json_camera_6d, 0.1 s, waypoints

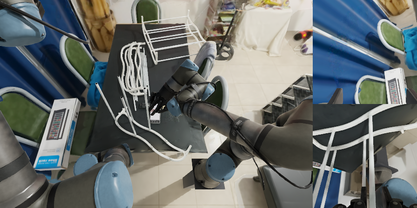R -26 41 828, -58 71 40, 57 70 -42, 24. L -404 -279 438, -53 -13 84, 78 31 54, 88. Camera 972, 0 -52 -86
{"right": {"position": [-0.026, 0.041, 0.828], "rotation": [0.577, 0.016, 0.817, 0.575, 0.703, -0.419], "gripper": 0.024}, "left": {"position": [-0.404, -0.279, 0.438], "rotation": [0.327, -0.943, 0.063, 0.783, 0.308, 0.540], "gripper": 0.088}}

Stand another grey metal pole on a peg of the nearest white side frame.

{"right": {"position": [-0.003, 0.012, 0.811], "rotation": [0.583, 0.004, 0.812, 0.579, 0.699, -0.419], "gripper": 0.024}, "left": {"position": [-0.404, -0.279, 0.438], "rotation": [0.332, -0.941, 0.061, 0.779, 0.310, 0.545], "gripper": 0.088}}
